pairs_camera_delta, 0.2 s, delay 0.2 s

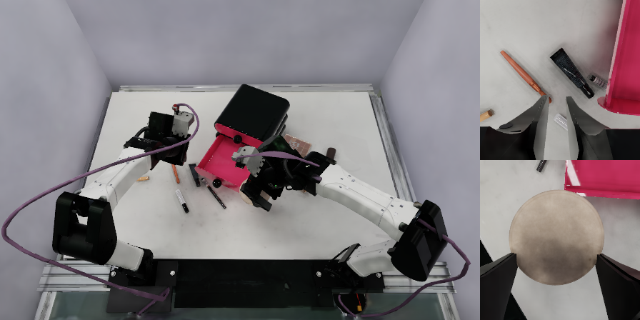R 61 91 870, -52 23 82, 42 -77 48, 78. L -191 -12 978, 24 -8 97, 93 29 -20, 21. Camera 959, -2 -51 -86

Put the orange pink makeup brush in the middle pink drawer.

R: position x=-31 y=-59 z=+23 rotation rx=+1.2 ry=+0.5 rz=+2.1 grip=-11 | L: position x=-21 y=+4 z=+15 rotation rx=+0.0 ry=-8.8 rz=-13.4 grip=+8
